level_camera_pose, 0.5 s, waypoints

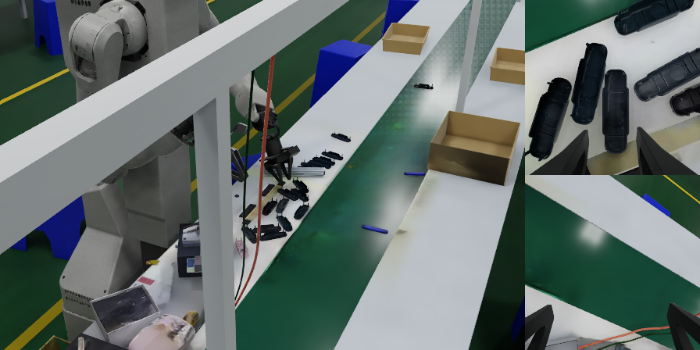R -53 851 1488, 71 61 -34, -8 -40 -91, 89. L 74 1110 1923, 33 88 -34, -74 1 -68, 38. Camera 1169, 0 49 87, 100 0 0
R487713622571561466492460409089 L519778731533588466426501432038

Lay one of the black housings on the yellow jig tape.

L518778731532588466426501432039
